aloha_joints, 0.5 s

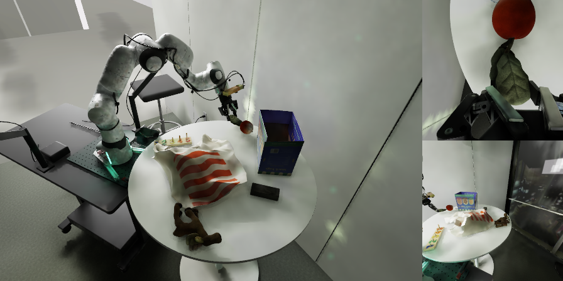R joints 40 33 20 -102 -54 130 -68, 439 530 68, 47 -15 -87, -32 -95 -1, 55. Camera 941 -609 857, -39 68 -62, 87 50 0
[0.706, 0.578, 0.345, -1.778, -0.948, 2.260, -1.180, 0.63]

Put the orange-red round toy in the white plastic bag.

[0.526, 0.252, 0.456, -2.058, -0.596, 2.245, -1.444, 0.18]
